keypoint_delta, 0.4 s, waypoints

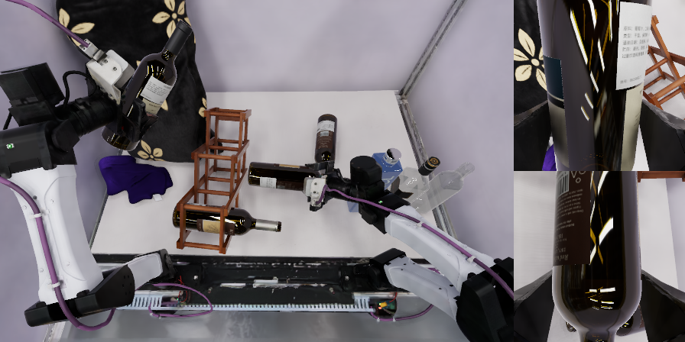R 124 705 369, -82 39 42, 9 -64 77, 75. L -266 427 408, 48 36 80, 76 27 -59, 75. Camera 853, -3 87 49, 100 3 0

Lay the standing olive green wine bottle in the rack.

R464494503506475535499526472 L500500500469489524531512476
